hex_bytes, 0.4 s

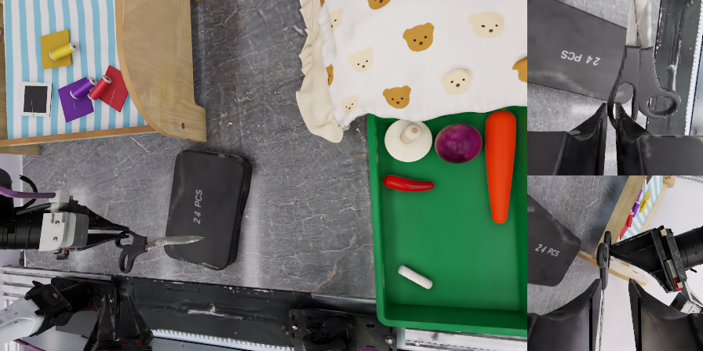R -365 422 -203, -66 52 54, -45 -85 28, 29. L -396 473 -98, 71 70 -8, 12 -24 -96, 7. Camera 675, -29 96 0, 96 29 0

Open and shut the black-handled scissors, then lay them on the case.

8007FA8007FF8017FBA8B8487FD7AF74F83F8B0FFF
